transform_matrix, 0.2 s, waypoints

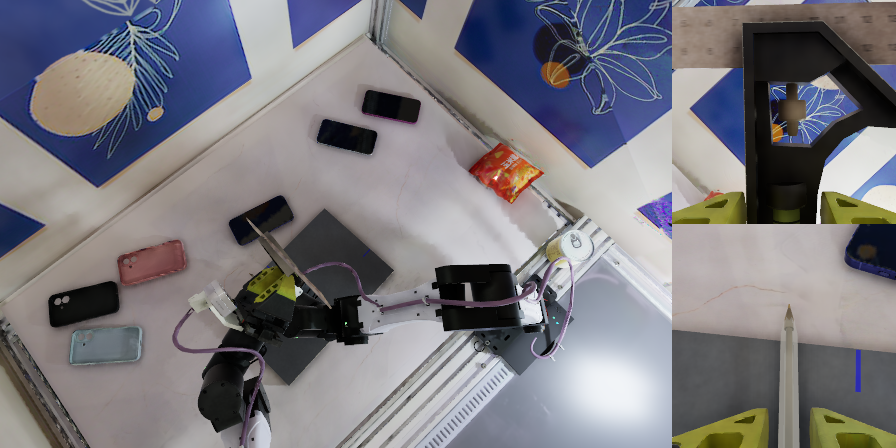R 392 66 47, 80 23 -55, 24 -97 -5, 13. L 339 38 333, 26 -93 27, -68 2 74, 28. Camera 195 58 999, 22 -20 -96, -66 -75 0
right matrix: 0.548 0.237 0.802 0.392 0.088 -0.970 0.226 0.066 0.832 -0.053 -0.553 0.047; gripper: 0.013
left matrix: 0.688 -0.677 0.262 0.339 0.373 0.021 -0.927 0.038 0.623 0.735 0.267 0.333; gripper: 0.028

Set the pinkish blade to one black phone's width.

right matrix: 0.534 0.203 0.821 0.393 0.104 -0.979 0.175 0.060 0.839 -0.008 -0.543 0.030; gripper: 0.033
left matrix: 0.686 -0.646 0.334 0.353 0.440 0.003 -0.898 0.043 0.579 0.763 0.286 0.321; gripper: 0.000
